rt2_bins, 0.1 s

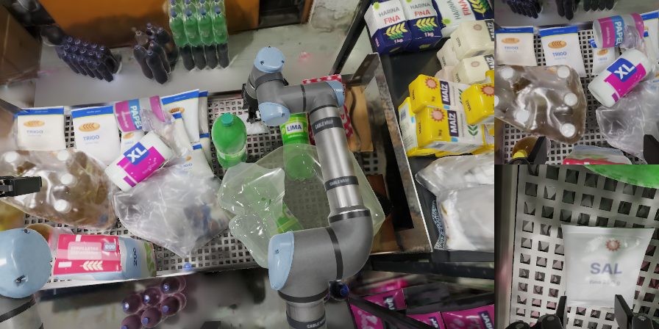R 859 28 77, -1 19 -98, -96 -26 -4, 47. L 524 481 494, 34 0 -94, 1 -100 0, 87. Camera 365 46 1082, 29 -1 -96, -3 -100 0

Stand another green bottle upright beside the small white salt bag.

0 131 122 130 122 123 144 116 128 128 128 128 128 128 1
